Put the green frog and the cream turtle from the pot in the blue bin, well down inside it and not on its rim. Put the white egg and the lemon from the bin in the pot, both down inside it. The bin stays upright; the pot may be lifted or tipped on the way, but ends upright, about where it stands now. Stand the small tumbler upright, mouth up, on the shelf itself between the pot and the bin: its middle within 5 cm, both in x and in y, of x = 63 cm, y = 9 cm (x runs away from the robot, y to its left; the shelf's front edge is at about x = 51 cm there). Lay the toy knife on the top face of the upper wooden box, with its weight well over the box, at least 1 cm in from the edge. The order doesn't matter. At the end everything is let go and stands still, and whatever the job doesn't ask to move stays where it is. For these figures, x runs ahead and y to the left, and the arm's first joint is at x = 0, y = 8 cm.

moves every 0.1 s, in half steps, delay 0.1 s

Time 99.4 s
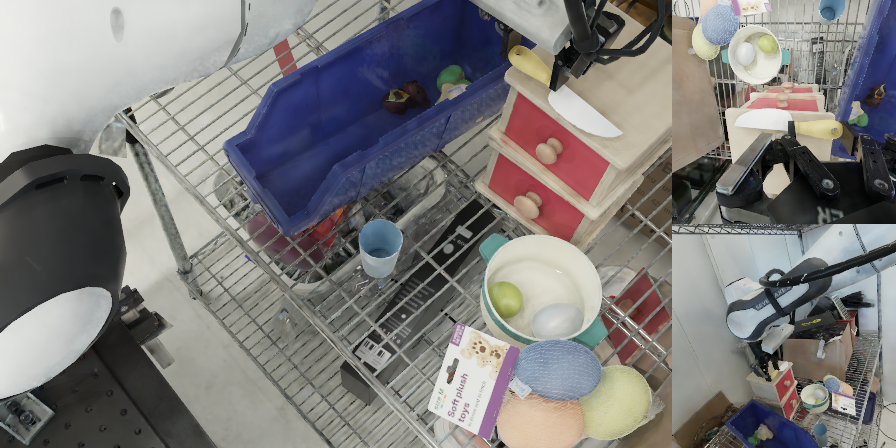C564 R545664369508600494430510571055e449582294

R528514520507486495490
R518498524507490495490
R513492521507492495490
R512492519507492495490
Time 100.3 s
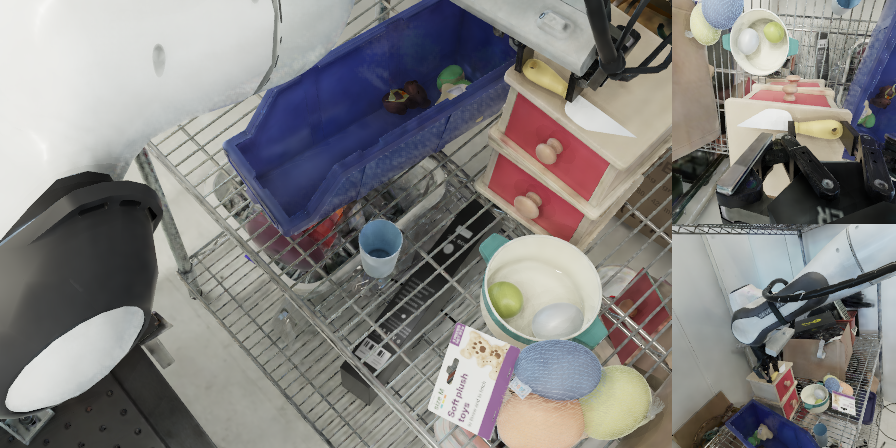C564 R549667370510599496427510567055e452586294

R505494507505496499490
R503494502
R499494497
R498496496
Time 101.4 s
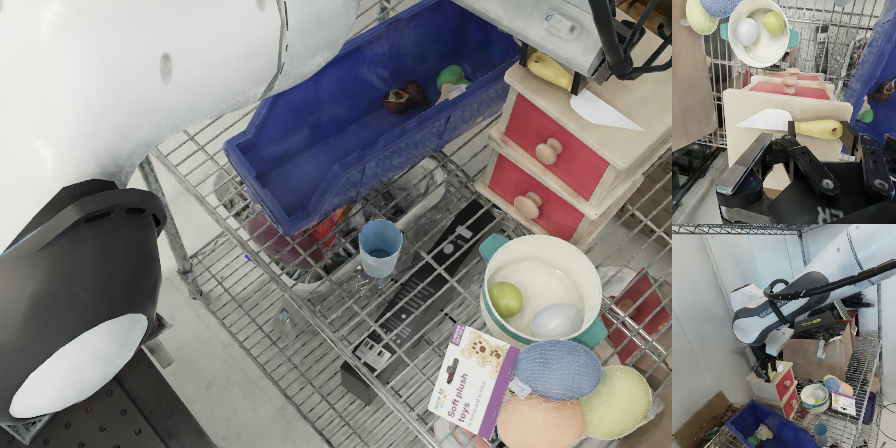C564 R550667371511599499425509566055e452586294

hold
hold
hold
hold
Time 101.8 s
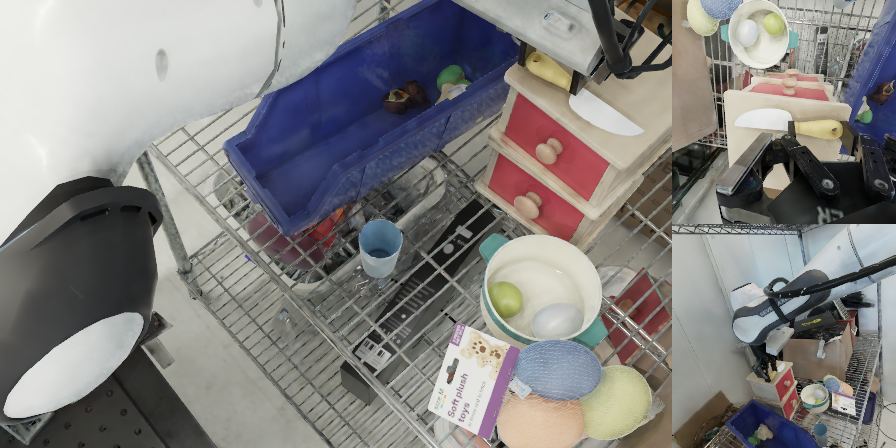C564 R550667371511599499425509565055e452585294

hold
hold
R502500501500502500514
R502500501500502500513
R502500501500502500513
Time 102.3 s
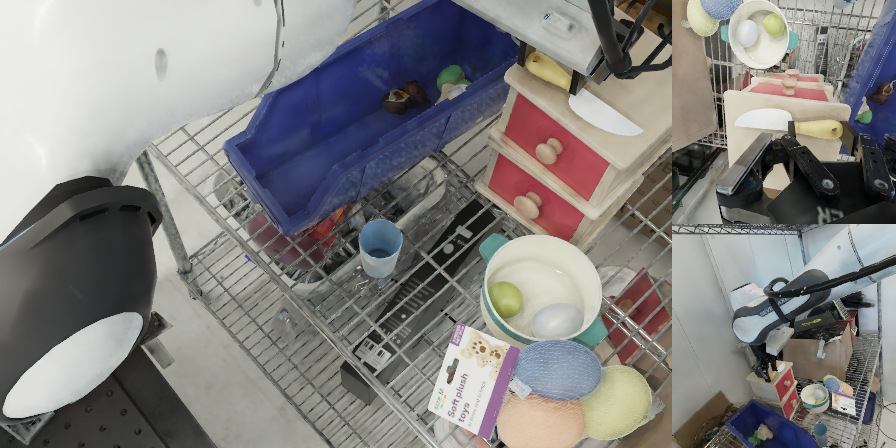C564 R550667371510599499425509565058e452585294

R502500501500502500506
hold
hold
hold
hold
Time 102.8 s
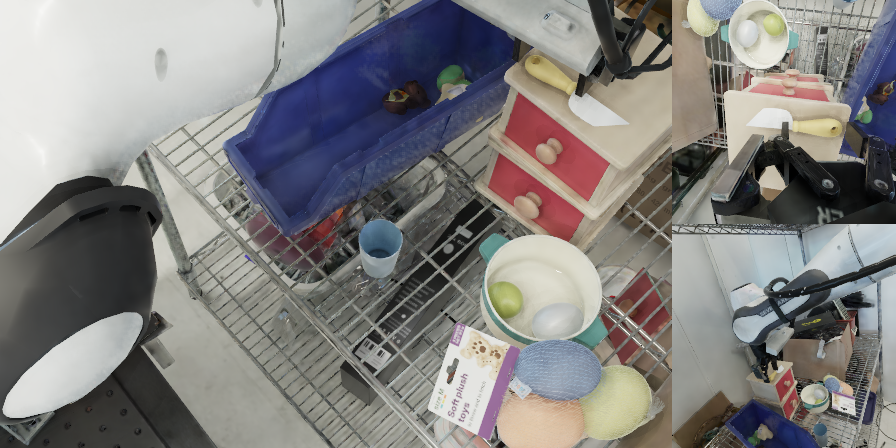C564 R550667371510599499425509566067e452585294

hold
hold
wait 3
R497484501
R495468501
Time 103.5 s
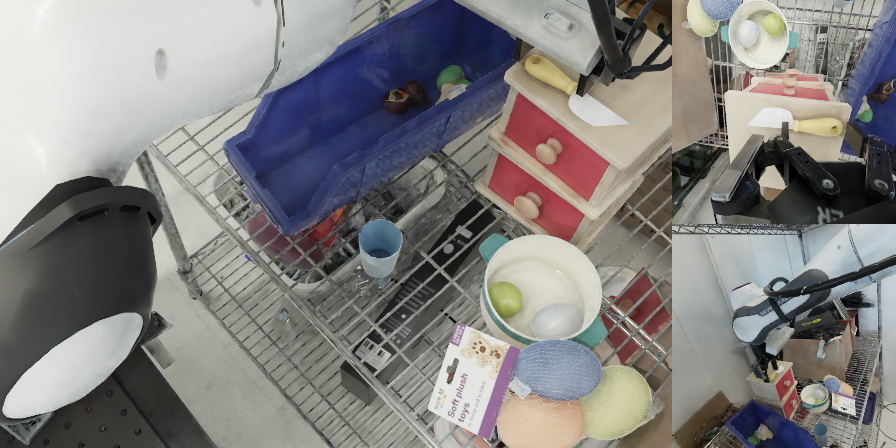C564 R550666371511599499426509566067e452585293

R477450484
R456434468
R438432451
R426438437
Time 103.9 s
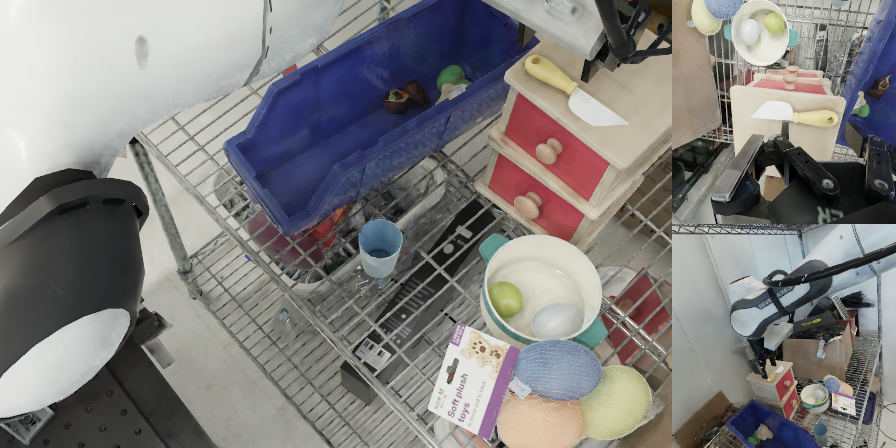C564 R549660371512599500426509566067e450581292

R431456440
R443472447
R457490462
R469500473
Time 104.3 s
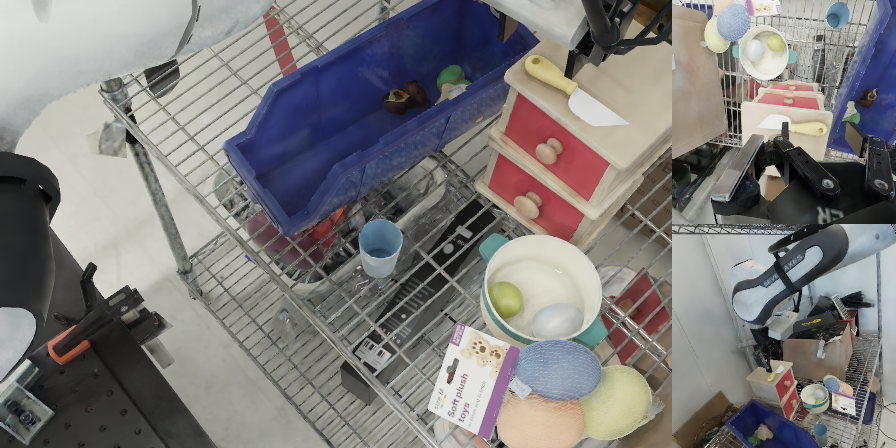C564 R542652365511599498426509566067e445570288

R478506483
R484506488
R486504492
R490500494
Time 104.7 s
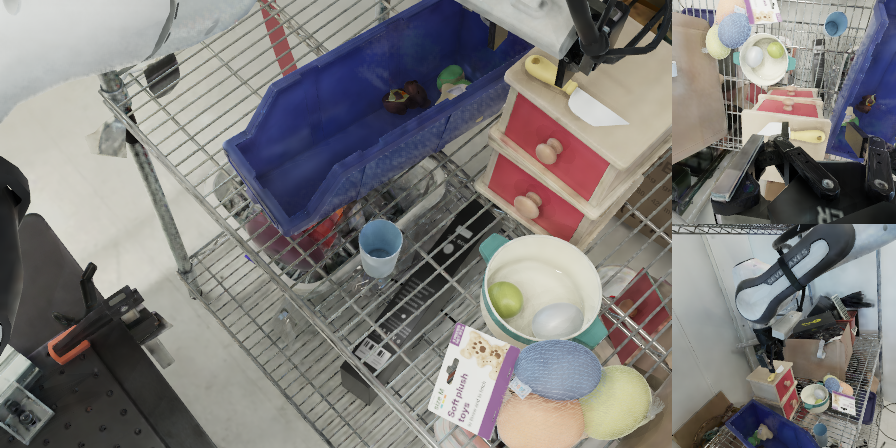C564 R540653363510599498426509566067e444567286

R490500494
R491498495
R492500498
R496500500
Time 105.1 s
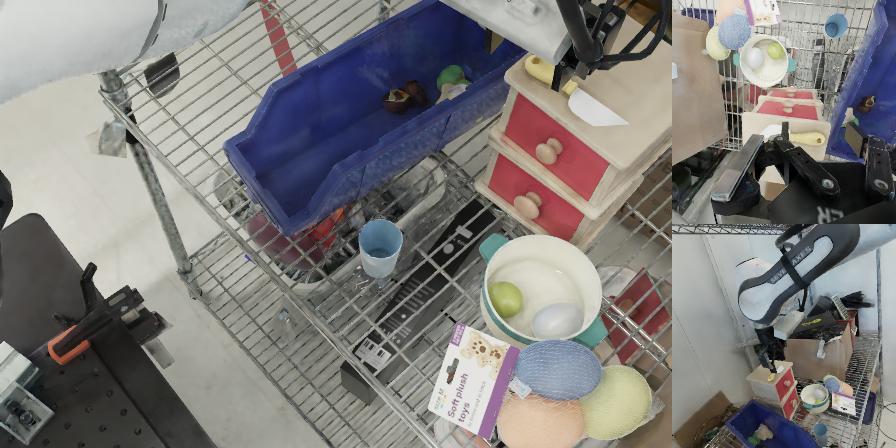C564 R539652362511599499426509566067e443565285

hold
hold
R503502502
R503502502
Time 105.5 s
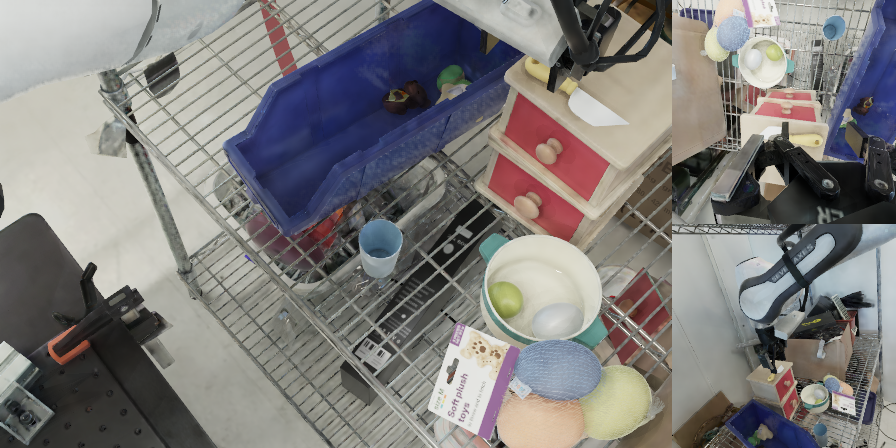C564 R539652362510599499425508566067e442564285

R503502502
R503502502
R503502502
R503502502
R503502502
R503502502
R503502502
R503502502
R503502502
R503502502
R503500502
R503500502
R503498502
R503498502
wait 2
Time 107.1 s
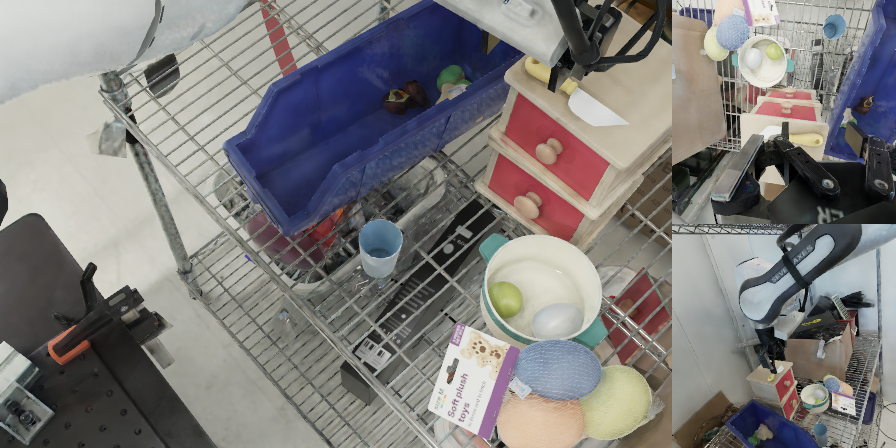C564 R539653363510599499426508566067e443565285

hold
hold
hold
hold
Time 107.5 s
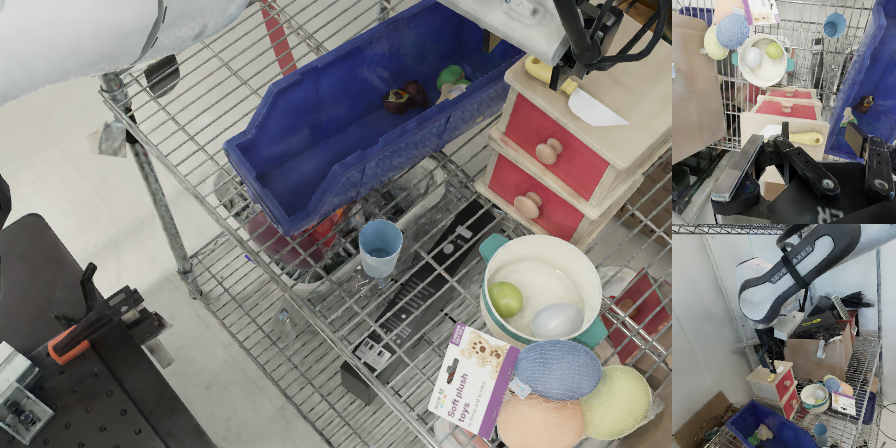C564 R539653363511599499426508566067e443565285

hold
hold
hold
hold
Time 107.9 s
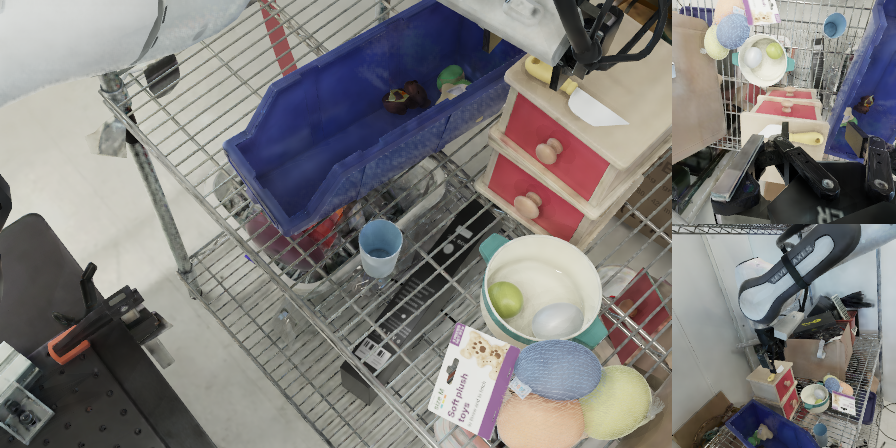C564 R539653363511599499425509566067e443565285

hold
hold
hold
hold
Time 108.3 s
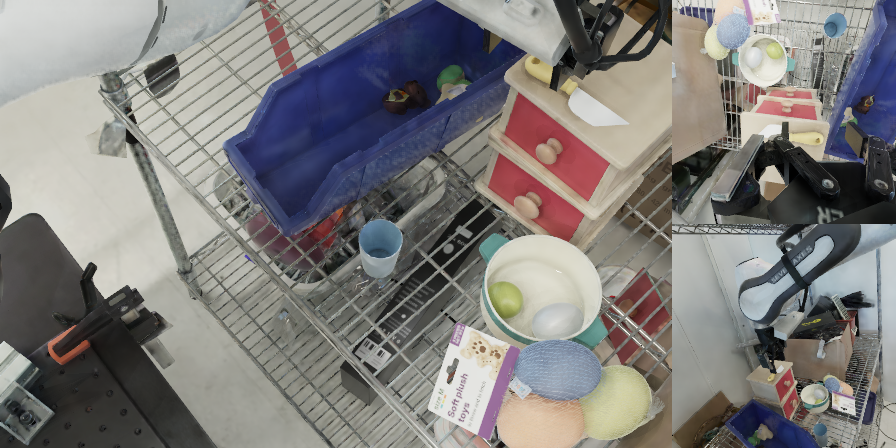C564 R539653363511599499425509566067e443565285

hold
hold
hold
hold
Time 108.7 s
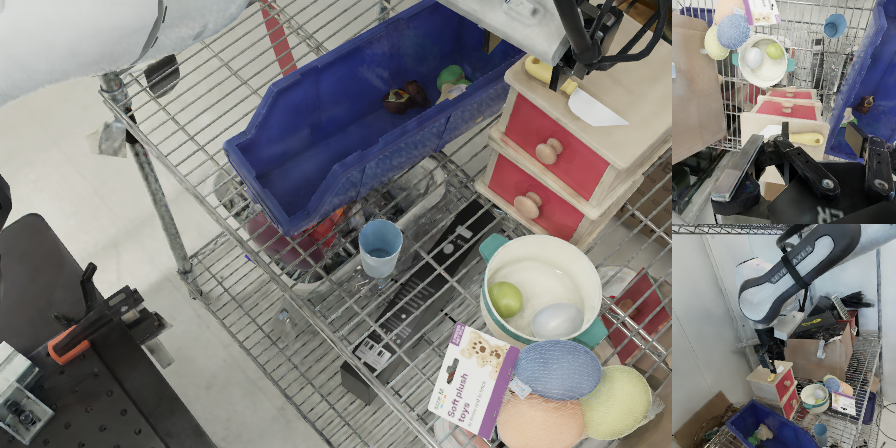C564 R539653363511599499425509566067e443565285

done
